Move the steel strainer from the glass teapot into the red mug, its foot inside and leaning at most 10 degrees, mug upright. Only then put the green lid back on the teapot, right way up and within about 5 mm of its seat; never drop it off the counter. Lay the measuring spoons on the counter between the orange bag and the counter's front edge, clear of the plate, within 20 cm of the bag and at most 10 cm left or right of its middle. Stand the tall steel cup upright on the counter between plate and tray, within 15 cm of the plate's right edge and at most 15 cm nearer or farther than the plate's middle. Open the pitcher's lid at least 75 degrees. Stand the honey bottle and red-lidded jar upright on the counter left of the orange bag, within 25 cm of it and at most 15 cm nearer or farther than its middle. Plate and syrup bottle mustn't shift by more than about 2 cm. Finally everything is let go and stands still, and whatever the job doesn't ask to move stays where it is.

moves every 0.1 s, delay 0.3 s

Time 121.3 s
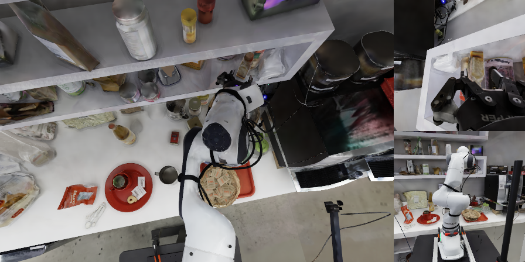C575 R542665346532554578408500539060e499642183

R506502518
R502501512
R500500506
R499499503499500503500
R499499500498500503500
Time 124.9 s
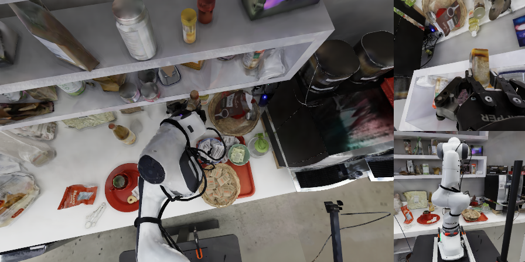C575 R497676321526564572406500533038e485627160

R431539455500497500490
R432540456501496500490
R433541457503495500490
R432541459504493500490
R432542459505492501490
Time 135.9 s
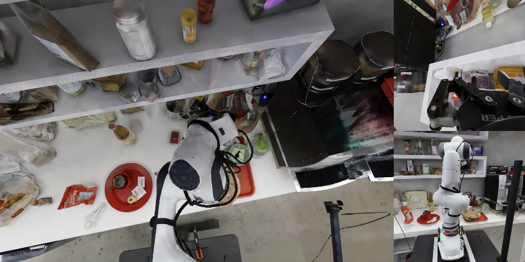C575 R523665321529560574407499537078e490627159

R540499580521495491500
R530507581522496491500
R514509565515497493500
R500507548509497495500
R493500533504498497500
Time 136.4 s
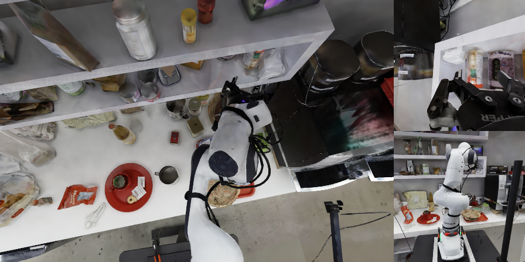C575 R547658337533542585407499537078e500635173

R492495522502498497500
R494495516501499497500
R496499513
R498503512
R499502510
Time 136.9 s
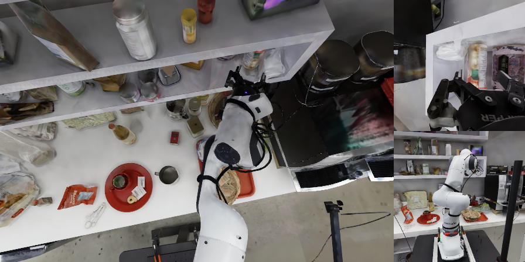C575 R549660348532532589406498535078e504645185

R501499506
R501496502
R501496499
R500497498
R499499498
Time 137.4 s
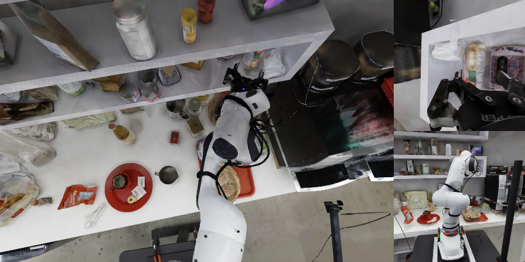C575 R548661352532531589406500534078e504647187

R499501498
R499501498
R499501498
R499501498
R499501498
R499501498
R499501498
R499501498
R499501498
R499501498
R500500497
R500500497
R500499498
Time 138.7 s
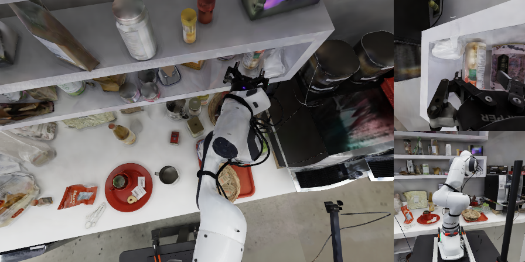C575 R548660352533531589406500534078e504648188

R501499498
hold
hold
hold
hold
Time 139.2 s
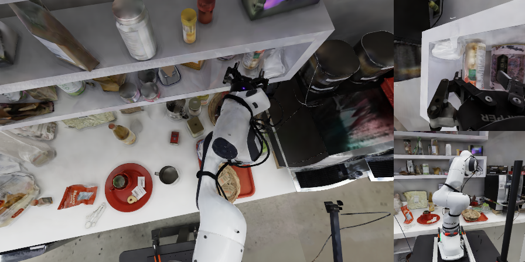C575 R548660351533531589406500534078e504647187

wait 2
R503503512
R507506522
R511506531
R514505539
R516504542
R516503542503499500500
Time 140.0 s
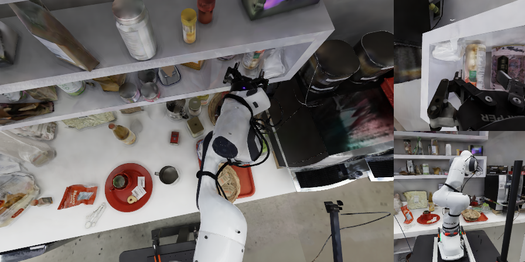C575 R548661352533533589406500535078e505649188

R515502540503499500500
R515501537504499500500
R512500528504499499500
R509500520504499499500
R506501514503499499500
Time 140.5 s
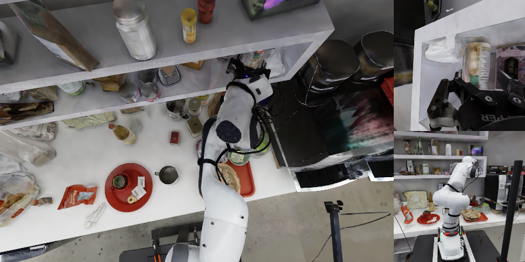C575 R552663362533534588406500535078e508661197

R501501510
R498500509
R496501508
R497499506
R500494504
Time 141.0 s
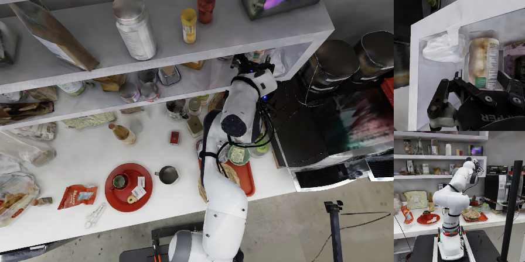C575 R555663366533532589406500535078e509672203

R505489500503501499500
R506487498
R505490497
R503494498
R501499499
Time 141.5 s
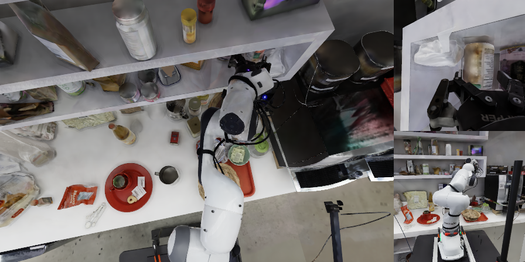C575 R553665369531532589406500533078e508677205

hold
R499502499
R499502499
hold
hold
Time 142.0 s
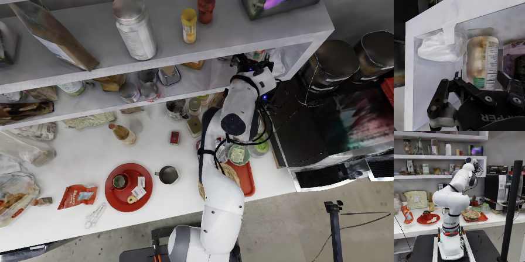C575 R555663368532530590406500534078e508677205

hold
hold
R499498499
R499497499
R500497499
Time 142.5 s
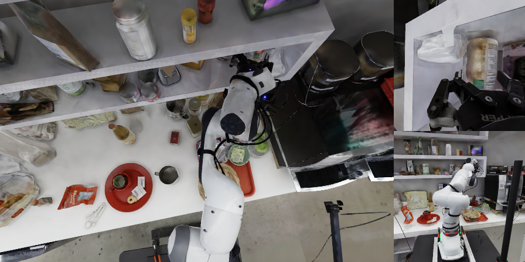C575 R554664368533531589406500534078e508677205

hold
hold
hold
hold
hold
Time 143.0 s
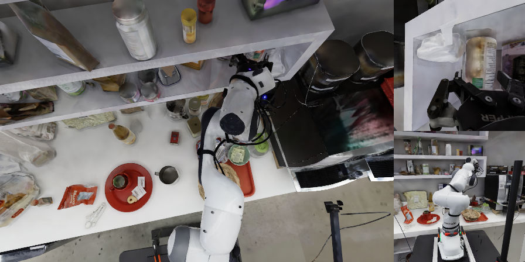C575 R554663368532531589406500534078e508676205

hold
hold
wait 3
R499500500500500500460
R499500500500500500460
R497490493499500500460
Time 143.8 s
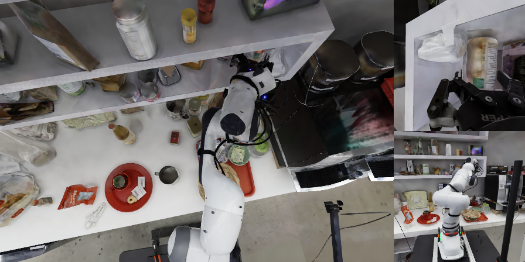C575 R554663368533531589406500534078e508676205

R495480485498500500460
R490479470496500501460
R490482467495500502460
R484488452493500503460
R475493431489499504490
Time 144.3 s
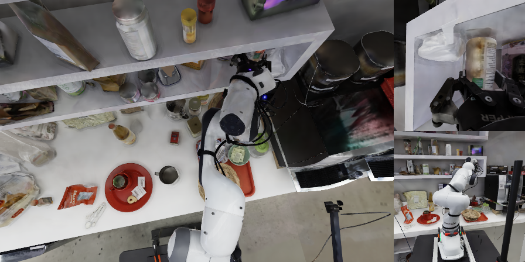C575 R554662367533531589406500534062e508672202

R466496413486499504490
R455506399483499505490
R443533392478499506490
R421564407477499507460
R405573421478498505460
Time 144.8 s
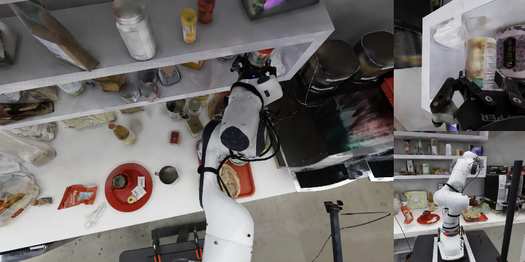C575 R551647351532534588406498535061e507649186

R398583436479499505460
R402568449484500505490
R410547458488501503490
R414534464491502502490
R416528467493500501490
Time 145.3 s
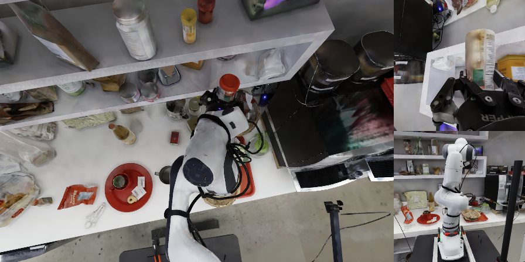C575 R523663325527555579406499533060e494628162

R416527469494498501490
R416528470496495500490
R416528471497493500490
R416529472499490500490
R416528473501487500490
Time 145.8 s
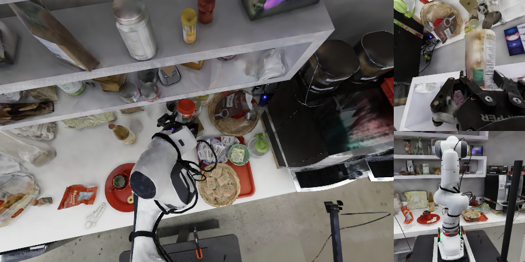C575 R489682312523566572405499532060e483625153

R415529473503484500490
R415529473504481500490
R415529473505480500490
R415529473506479500490
R420527473507479501490
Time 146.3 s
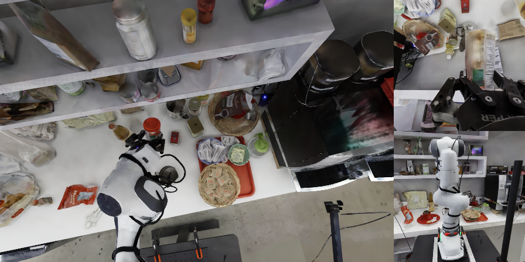C575 R458699300512568572401499517060e478624149

R424527474506480502490
R431525475506482504490
R434523475506484504490
R436523471507485505490
R436522467508485505490
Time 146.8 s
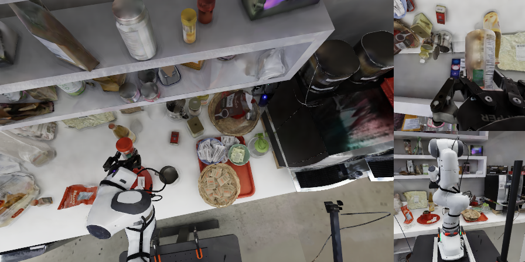C575 R431715285494564576400502491060e476624150

R439524458510486506490
R440527451512487506490
R442528442513488507490
R444529436513488508490
R449525436513489507490
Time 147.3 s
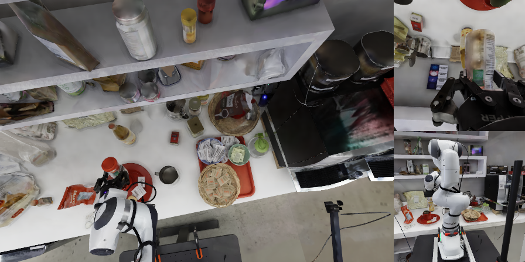C575 R413731268478560577404500472060e475625152

R454521439513490507490
R456519441513490507490
R454520441513489507490
R450525437513488507490
R445531434512488508490
